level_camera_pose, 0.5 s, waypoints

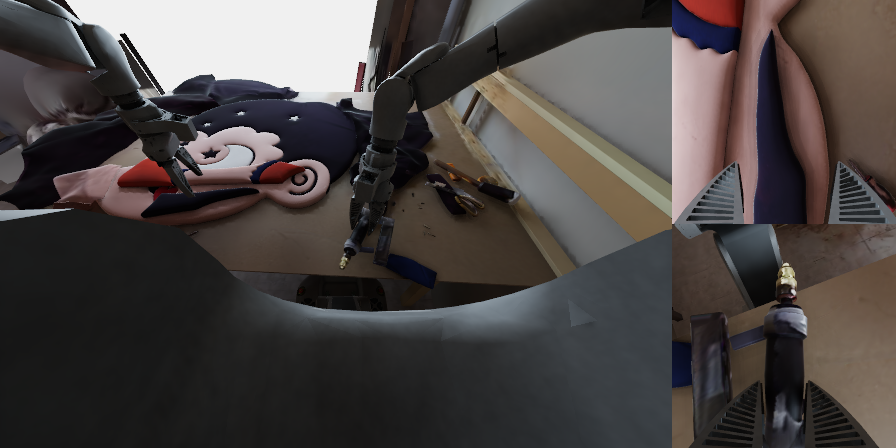R 78 482 343, -11 97 -23, -90 0 43, 43. L -471 433 492, 0 100 0, 18 0 -98, 96. Base. Head 0 54. Camera 557, 0 80 60, 100 0 0
R519620336489597477410500543043 L382608373500600500518500402096 B500500500 E500500

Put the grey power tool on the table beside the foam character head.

R489621341490597478408500540000 L382608373500600500518500402097
